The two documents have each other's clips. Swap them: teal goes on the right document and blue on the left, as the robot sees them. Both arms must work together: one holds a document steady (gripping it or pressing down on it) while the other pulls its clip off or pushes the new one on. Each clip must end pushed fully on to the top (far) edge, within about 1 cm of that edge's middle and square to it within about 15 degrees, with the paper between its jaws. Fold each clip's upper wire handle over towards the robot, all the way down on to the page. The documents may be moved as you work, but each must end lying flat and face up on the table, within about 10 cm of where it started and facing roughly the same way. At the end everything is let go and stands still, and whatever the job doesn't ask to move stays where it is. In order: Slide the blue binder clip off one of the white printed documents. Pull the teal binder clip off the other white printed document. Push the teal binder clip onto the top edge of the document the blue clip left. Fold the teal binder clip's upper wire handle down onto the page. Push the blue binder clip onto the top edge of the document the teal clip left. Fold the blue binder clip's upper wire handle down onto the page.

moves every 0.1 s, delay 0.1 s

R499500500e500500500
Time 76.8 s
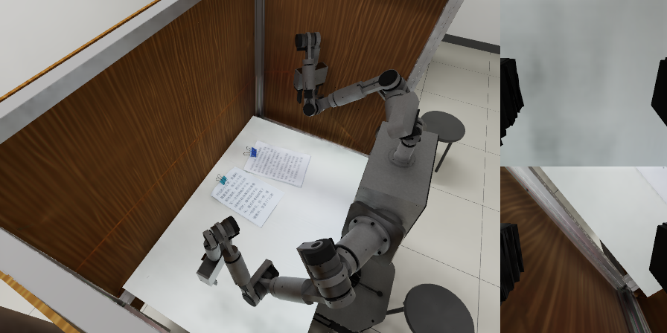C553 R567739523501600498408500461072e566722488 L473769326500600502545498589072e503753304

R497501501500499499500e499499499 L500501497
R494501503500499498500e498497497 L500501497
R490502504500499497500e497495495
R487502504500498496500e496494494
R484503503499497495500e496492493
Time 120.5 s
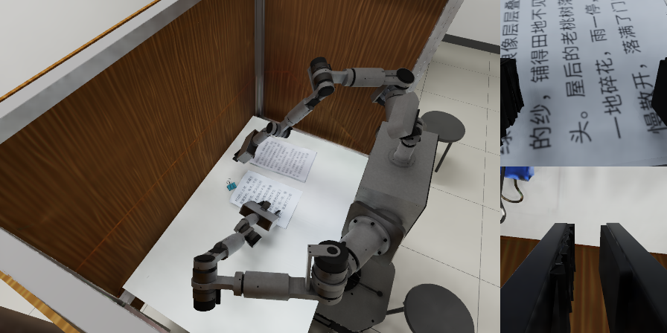C553 R482782474449584517469501405014e565663454 L523795405541567561583501444072e470699307

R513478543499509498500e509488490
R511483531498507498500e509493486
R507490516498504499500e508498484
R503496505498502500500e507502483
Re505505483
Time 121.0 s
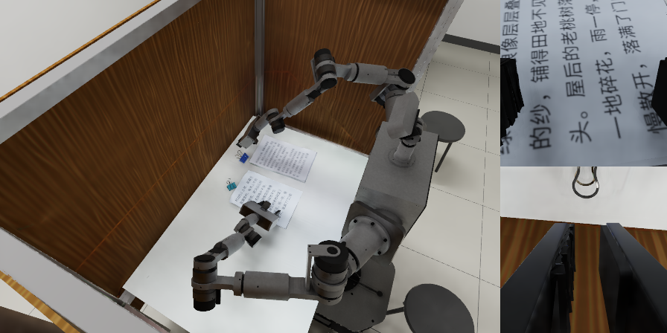C553 R486777485453586520462500407014e566658455 L523795405541567561583501444072e470699307

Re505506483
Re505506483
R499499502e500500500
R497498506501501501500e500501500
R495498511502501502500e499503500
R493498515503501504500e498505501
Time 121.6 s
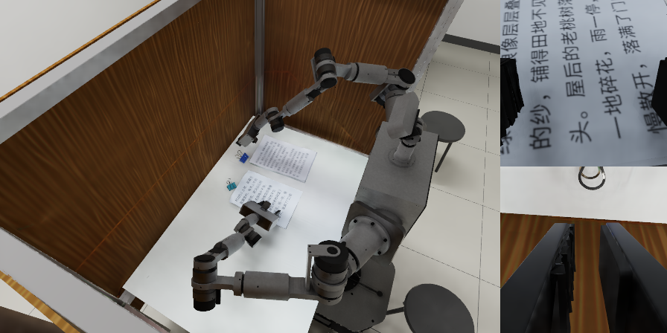C553 R485775488451584521461501408014e566658456 L523795405541567561583501444072e470699307

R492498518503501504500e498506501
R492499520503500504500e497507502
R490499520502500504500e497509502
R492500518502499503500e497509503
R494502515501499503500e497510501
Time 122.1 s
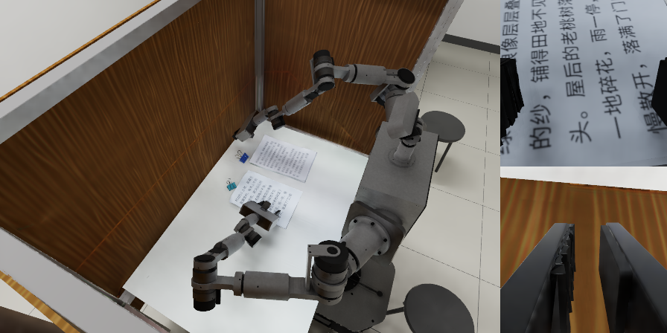C553 R480774497445579525461502408014e564662456 L523795405541567561583501444072e470699307

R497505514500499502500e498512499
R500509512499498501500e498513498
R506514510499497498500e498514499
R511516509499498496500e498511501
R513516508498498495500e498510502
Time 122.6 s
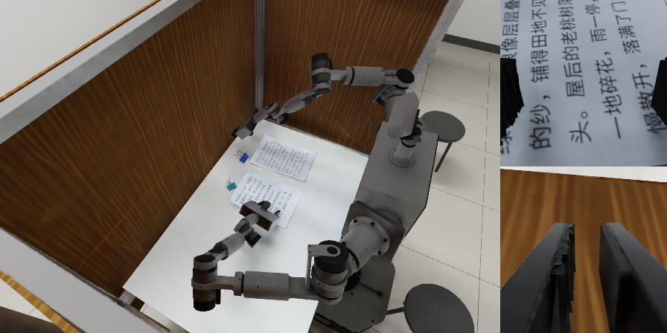C553 R480779503444580522463499407014e563667458 L523795405541567561583501444072e470699307

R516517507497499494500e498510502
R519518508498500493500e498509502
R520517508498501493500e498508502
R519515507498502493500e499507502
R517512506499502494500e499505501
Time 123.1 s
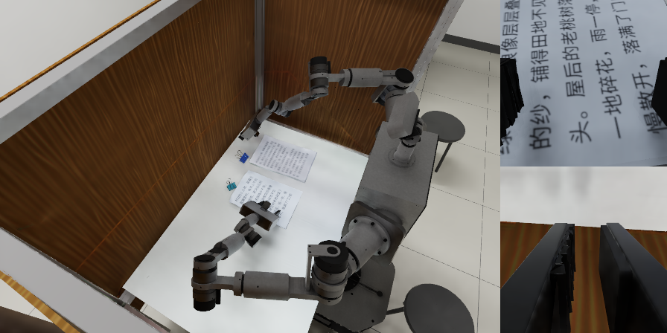C553 R490788506454587518462499408014e562672459 L523795405541567561583501444072e470699307

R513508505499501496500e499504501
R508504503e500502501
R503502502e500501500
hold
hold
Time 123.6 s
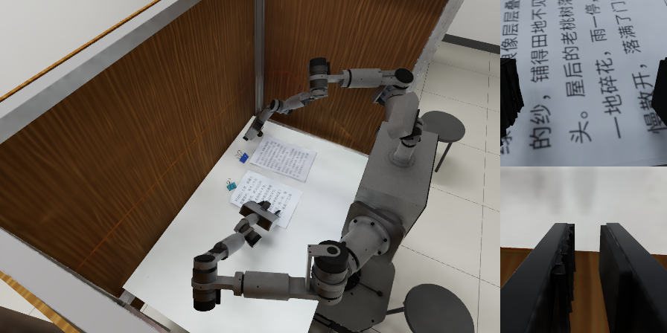C553 R494790508458589518461499408014e562673459 L523795405541567561583501444072e471700308

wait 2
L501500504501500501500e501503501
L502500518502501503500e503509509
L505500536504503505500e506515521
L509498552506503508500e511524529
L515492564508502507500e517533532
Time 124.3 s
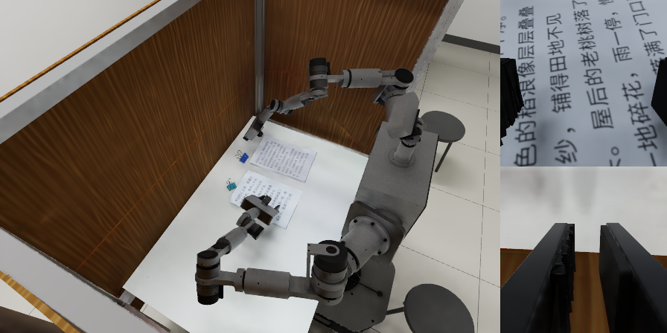C553 R494790508458589517461499408014e562673459 L523795419537567564581510442072e474707315

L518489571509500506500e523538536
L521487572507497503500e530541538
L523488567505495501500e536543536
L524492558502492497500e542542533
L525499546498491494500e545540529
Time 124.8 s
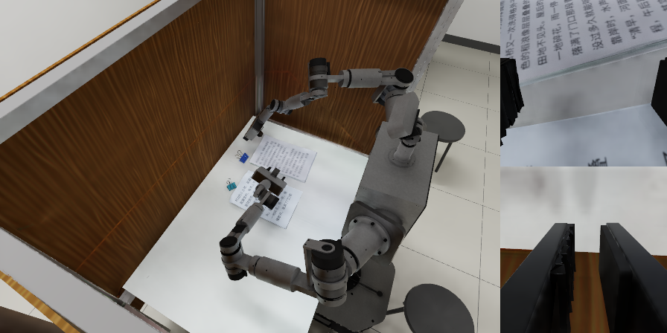C553 R494790508458589517461499408014e562673459 L532790455528562573584521450072e490726332

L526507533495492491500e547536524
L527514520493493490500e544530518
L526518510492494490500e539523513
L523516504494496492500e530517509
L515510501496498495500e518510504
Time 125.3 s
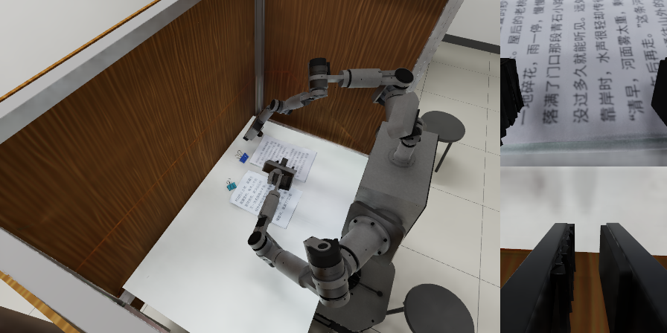C553 R494790508458589517461499408014e562673459 L545796465529566569591503459072e509740342

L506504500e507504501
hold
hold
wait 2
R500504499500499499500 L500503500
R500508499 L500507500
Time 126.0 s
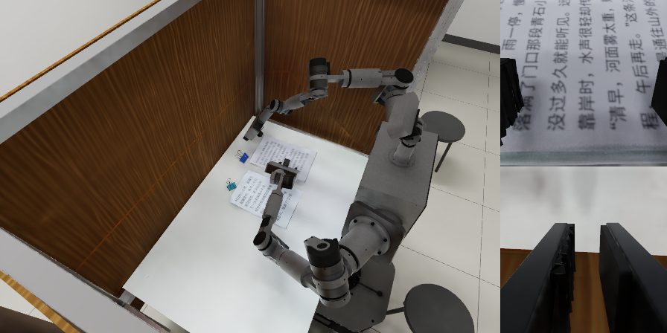C553 R494791507458589517461500408014e562673459 L546798465530567568591501459072e512742343

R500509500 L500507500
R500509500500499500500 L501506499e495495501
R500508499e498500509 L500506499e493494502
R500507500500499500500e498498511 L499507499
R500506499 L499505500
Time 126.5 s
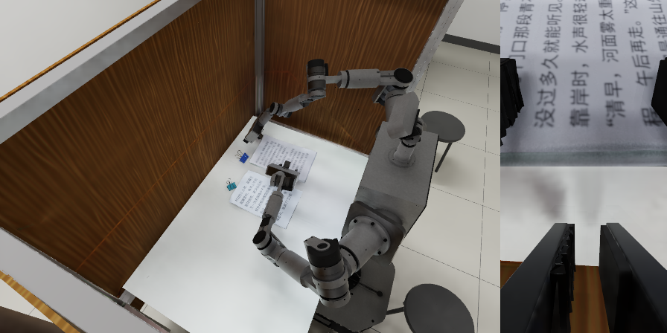C553 R493795507458589516463500407014e561676461 L547801465530567568591500459072e512741343

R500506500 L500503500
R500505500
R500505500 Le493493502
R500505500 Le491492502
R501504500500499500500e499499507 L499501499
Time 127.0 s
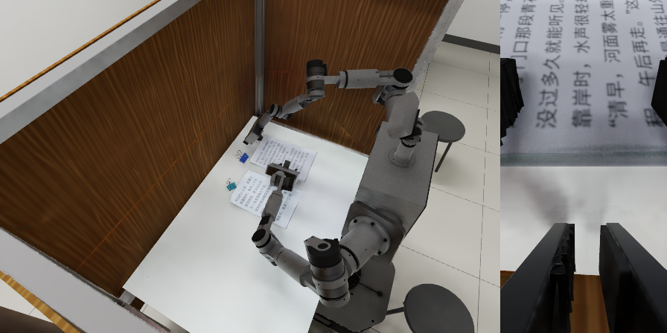C553 R493798507458589516463499407014e560677463 L547801465530566568591500459072e511739344

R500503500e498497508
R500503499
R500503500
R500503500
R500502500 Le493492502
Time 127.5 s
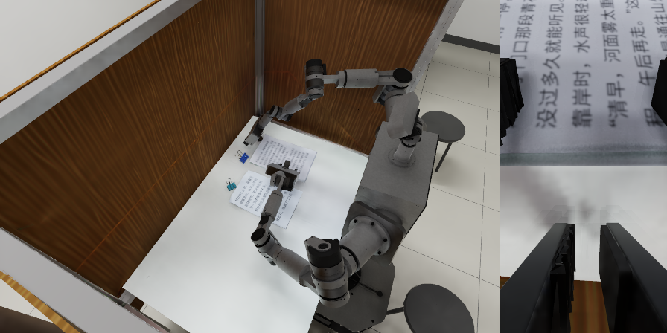C553 R493800507458589516464500407014e560677465 L547801465530566568591500459072e510738344

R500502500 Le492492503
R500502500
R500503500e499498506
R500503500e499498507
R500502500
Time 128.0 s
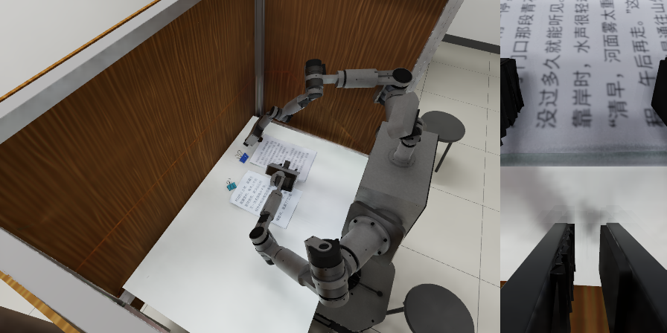C553 R493801507458589516464500407014e560678465 L547801465530566568591500459072e508737345

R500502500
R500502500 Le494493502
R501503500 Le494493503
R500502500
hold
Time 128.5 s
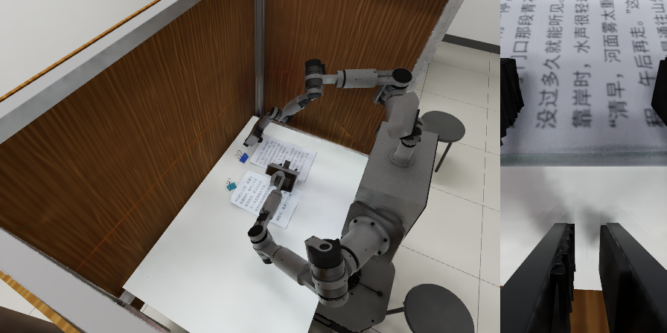C553 R493802507457589516464500407014e560678466 L547801465530566568591500459072e507735346

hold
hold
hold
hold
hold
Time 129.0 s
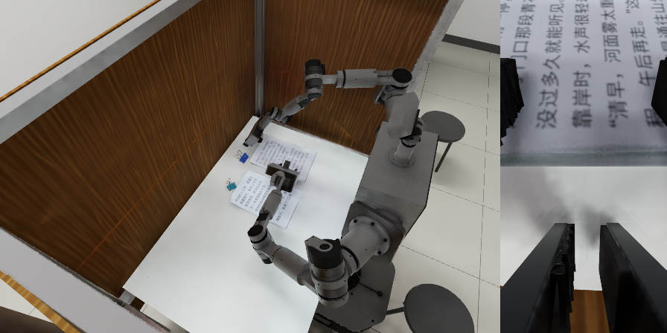C553 R493802507457589516464500407014e560678466 L547801465530566568591500459072e507735345

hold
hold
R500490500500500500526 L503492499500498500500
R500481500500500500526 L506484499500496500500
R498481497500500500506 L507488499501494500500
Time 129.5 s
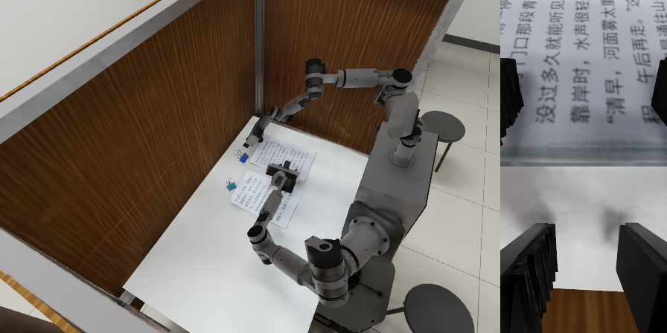C553 R494799507458589516464500407040e560676466 L548799464528567568592500462072e508736345

R497485494 L506495500501492500500
R498488493 L507499499500492499500
R498489494 L507498499500493499500e507507498
R498490495 L506498499500494500500e505504499
R498491495 L505498500500495500500
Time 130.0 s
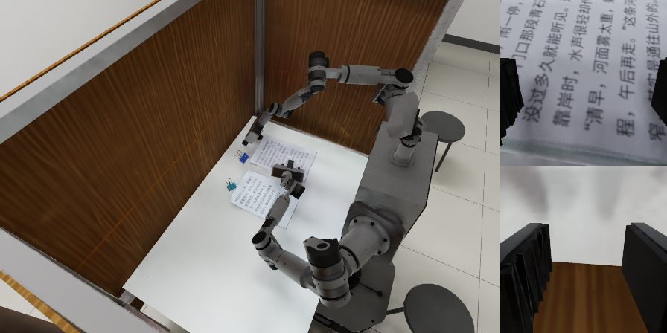C553 R493792504458589516464500407040e561669466 L549798464518567572597501476072e512742342

R498492496 L505499500500495500500
R499493496 L505499499500495500500
R499493496 L506498499501496499500
R499494497 L505499500501497500500e499498502
R499495498e501493505 L503500499500497500500e496494504
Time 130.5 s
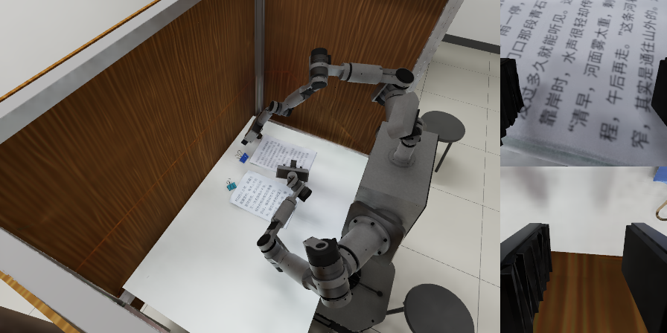C553 R492789502458589516464500407040e562666466 L553798463512567573599499484072e515744342

R499496498e501493505 L502498500500498501500
R499496498 L502498500500497500500
R500496498 L502499500
R499496498 L503499500500498500500
R499496498 L502499500500498500500e497495504
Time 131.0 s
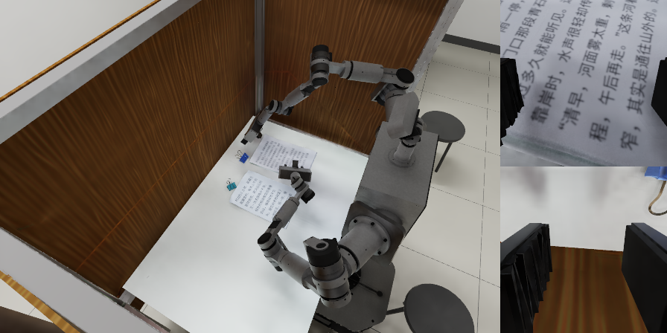C553 R492787501458589516464500407040e562663466 L553797463508567574599501488072e516743343

R500497499 L503499500500498499500e495493505
R500497499 L501498501
R500497499 L502499500500498500500
R499498498
R499498498 L503499500e496495504
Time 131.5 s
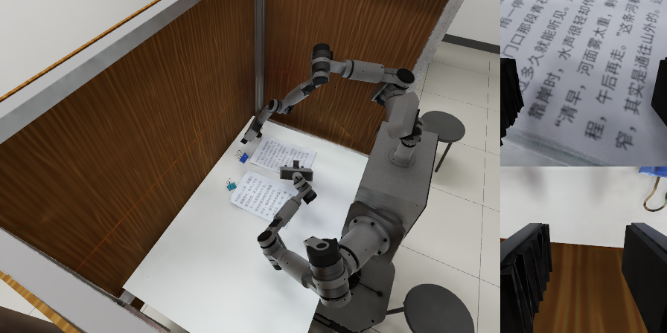C553 R492785501458589516464500407040e563662466 L554797463506567574600501492072e515742344

R500498499 L502499500501499500500e495493505
R500498499 L500498501501498501500
R499498499 L500499500
R499498499 L501499500
R500498499 L502500500500499500500
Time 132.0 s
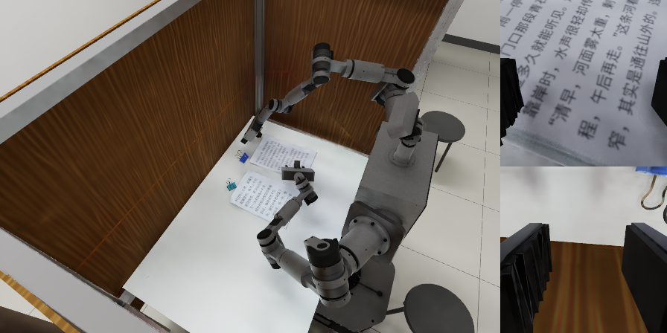C553 R492784500458589516464500407040e563661466 L554797463504567574600500494072e515741345

R500497499 L502500500500498500500e498494505
R500497499 L502499500e496492506
R499498499 L501498501
hold
hold
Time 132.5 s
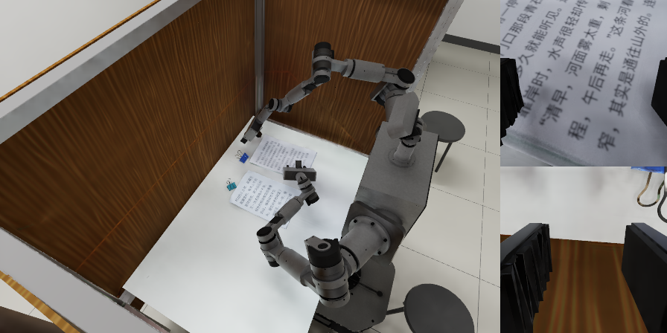C553 R492783500458589516464500407040e563660466 L556797463503567574600500495072e515740346

hold
hold
R497501495e500501499
R489504482500499503500e499504497
R480507466500499505500e498508494
R475510449498501506500e497512492
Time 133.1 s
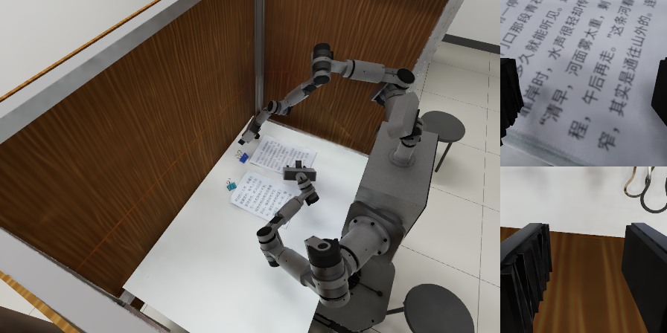C553 R487784492454587516464499407040e563662464 L555797463503567574600500496072e515740346

R470508438497502507500e497515489
R472507431495505508500e497518489
R476504430494507508500e497519486
R482501433493510506500e498520486
R489500441492514504500e498520489
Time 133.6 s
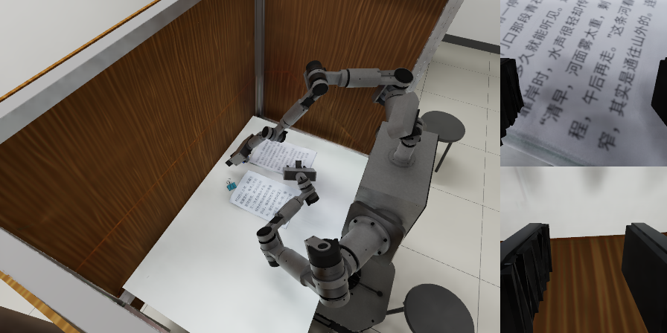C553 R473786459444581516455486412040e561671459 L555797463503567574600500496072e515740346

R497501451492516501500e498520490
R504502462492516499500e499519491
R509503472493516497500e499516493
R511504482495515496500e500514495
R511505488496511497500e500511496
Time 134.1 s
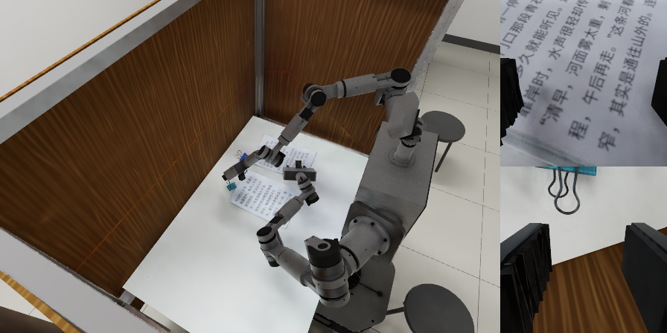C553 R474786441451584522431478431040e561679454 L555797463503567574600500496072e515740346

R508503493497506498500e500505498
R503501497e500502499
hold
hold
hold
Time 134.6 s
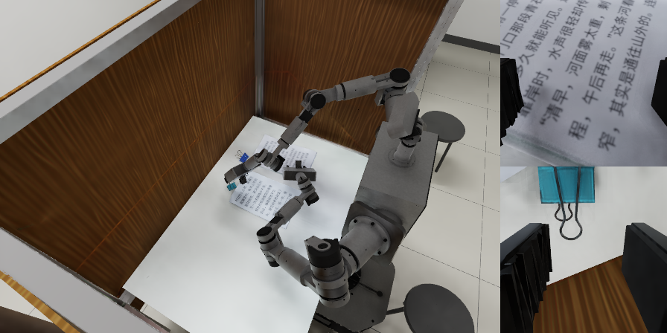C553 R476787439454586522427477436040e561684453 L555797463503567574600500496072e515740346

hold
R496506502e500510499
R489521508e500530498
R489534517501502499500e502545497
R496531517501503498500e504538497
R501516508e502517499
R501505501
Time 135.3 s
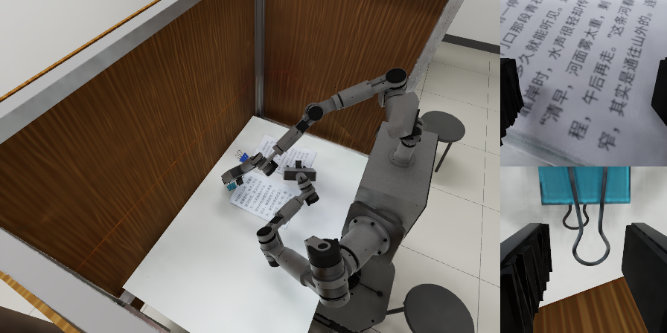C553 R473798445456586524425479437040e561696453 L555797463503567574600500496072e515740346

hold
hold
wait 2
R500500500500499500495
R500500500500500500495
R500500500500500500494
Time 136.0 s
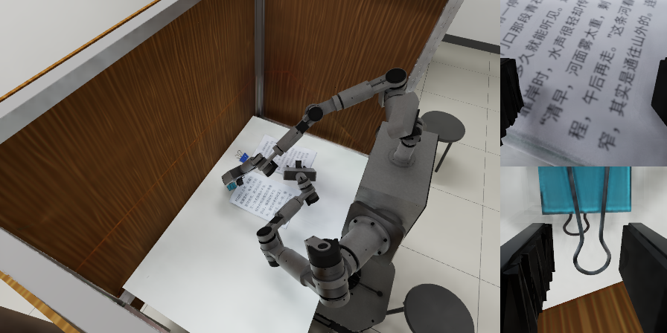C553 R473798445456586524425479437036e561696453 L555797463503567574600500496072e515740346

R500500501500500500494
R500499500500500500494
R500500500500500500494
R500500500500500500494
R501500500500500500494
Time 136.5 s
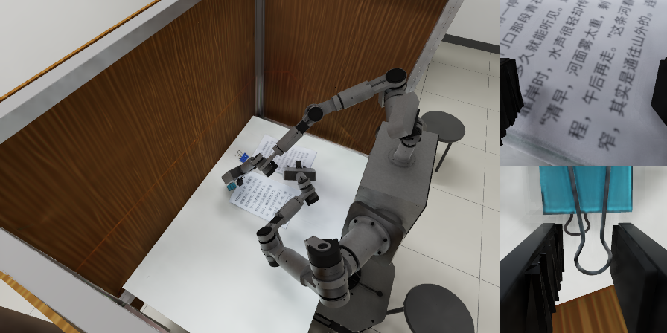C553 R473798445456586524425479437024e561696453 L555797463503567574600500496072e515740346

R500500500500500500494
R500500500500500500494
R500500500500500500494
R500500500500500500494
R501500500500500500494
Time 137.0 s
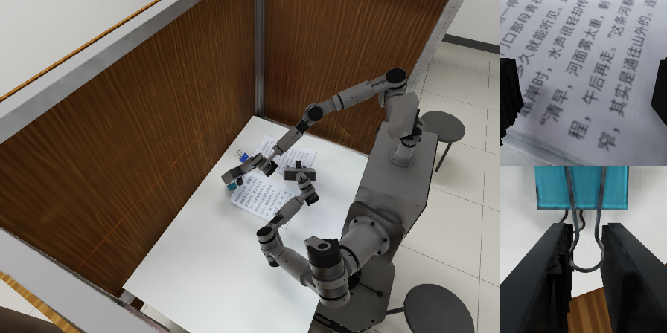C553 R472798445455586524425479437015e561696453 L555797463503567574600500496072e515740346

R500500500500500500495
R500500500500500500495
R500500500500500500507
hold
hold
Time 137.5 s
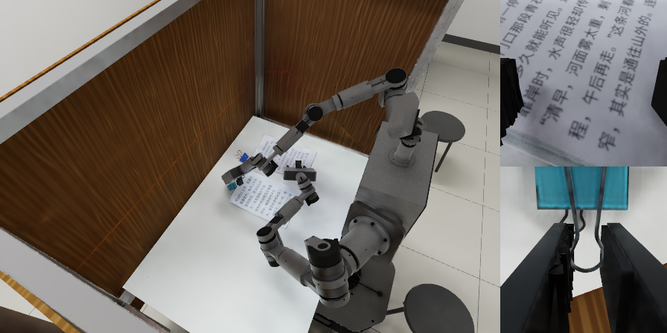C553 R473798445455586524425479437015e561694453 L555797463503567574600500496072e515740346

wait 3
R500490501
R501479502
R501474507
R501473512
R501484508
